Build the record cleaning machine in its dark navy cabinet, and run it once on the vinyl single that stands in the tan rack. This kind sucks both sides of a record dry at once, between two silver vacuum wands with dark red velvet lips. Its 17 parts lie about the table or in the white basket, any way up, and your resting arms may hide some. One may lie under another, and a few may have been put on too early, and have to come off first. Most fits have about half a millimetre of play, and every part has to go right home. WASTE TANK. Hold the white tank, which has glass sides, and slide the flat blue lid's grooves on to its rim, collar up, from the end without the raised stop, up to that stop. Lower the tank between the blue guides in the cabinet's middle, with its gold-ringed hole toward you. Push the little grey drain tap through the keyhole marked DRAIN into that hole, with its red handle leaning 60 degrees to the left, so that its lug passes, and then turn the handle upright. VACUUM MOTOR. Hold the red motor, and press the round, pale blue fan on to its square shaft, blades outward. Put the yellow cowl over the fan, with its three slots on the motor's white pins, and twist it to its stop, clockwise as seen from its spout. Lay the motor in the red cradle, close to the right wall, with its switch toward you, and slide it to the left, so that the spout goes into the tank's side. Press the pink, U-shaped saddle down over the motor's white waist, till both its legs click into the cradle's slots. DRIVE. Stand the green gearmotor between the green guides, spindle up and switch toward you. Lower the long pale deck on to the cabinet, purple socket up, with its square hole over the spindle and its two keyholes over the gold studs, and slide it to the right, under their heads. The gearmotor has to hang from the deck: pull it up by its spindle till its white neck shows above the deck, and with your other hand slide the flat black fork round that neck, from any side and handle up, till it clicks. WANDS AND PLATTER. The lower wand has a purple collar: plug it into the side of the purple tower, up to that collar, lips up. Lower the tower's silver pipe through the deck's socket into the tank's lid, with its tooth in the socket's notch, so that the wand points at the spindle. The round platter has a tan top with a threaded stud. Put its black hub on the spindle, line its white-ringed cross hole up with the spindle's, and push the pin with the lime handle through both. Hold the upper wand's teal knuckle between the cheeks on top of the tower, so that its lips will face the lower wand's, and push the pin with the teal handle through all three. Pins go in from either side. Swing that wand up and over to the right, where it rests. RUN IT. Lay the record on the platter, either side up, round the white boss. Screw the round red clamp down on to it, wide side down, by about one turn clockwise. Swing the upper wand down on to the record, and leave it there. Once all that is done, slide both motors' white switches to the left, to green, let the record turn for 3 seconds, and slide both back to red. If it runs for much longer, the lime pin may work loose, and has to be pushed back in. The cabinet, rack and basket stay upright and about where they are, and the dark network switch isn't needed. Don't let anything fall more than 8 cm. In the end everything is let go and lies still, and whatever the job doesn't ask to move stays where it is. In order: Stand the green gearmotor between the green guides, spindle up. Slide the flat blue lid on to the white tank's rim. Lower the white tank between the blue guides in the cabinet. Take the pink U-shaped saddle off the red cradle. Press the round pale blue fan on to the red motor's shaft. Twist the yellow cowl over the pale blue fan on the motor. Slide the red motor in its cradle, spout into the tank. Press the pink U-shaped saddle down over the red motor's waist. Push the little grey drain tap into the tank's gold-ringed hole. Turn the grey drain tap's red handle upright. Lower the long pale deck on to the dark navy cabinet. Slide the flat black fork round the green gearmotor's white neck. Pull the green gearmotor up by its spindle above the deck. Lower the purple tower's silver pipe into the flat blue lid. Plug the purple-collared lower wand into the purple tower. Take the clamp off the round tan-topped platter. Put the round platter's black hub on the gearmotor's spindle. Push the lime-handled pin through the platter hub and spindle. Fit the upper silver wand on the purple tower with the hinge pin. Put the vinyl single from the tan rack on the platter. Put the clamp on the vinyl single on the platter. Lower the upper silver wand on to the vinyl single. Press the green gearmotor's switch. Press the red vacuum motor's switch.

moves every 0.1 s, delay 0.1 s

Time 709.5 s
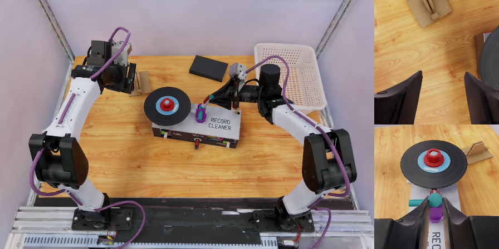C559 R518683387402513518518500598017 L444689405521574563595499470058

R486508500493502483500
R483508501493503481500
R482509501494502480500
R483511501495503479500
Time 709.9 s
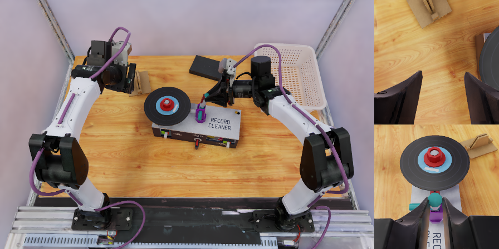C559 R513682388405525516517501599017 L444689405521574563595499470058

R485513502495503479500
R486515502495503479500
R487516502495503479500
R489517501495503479500
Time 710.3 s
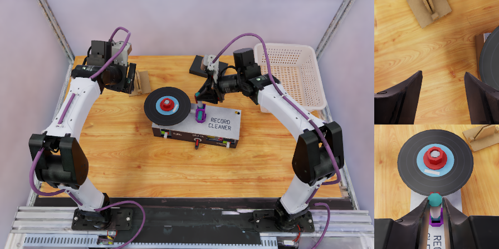C559 R506683389410541515517501599017 L444689405521574563595499470058

R490518501496503479500
R492519501496503479500
R493520501496503479500
R495522500496503479500
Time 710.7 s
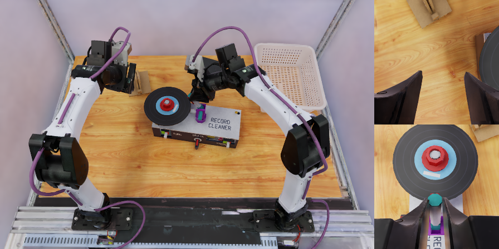C559 R500685390416553514517500599017 L444689405521574563595499470058

R496522500496502479500
R498523499496502479500
R499523499496502479500
R501521499497502481500
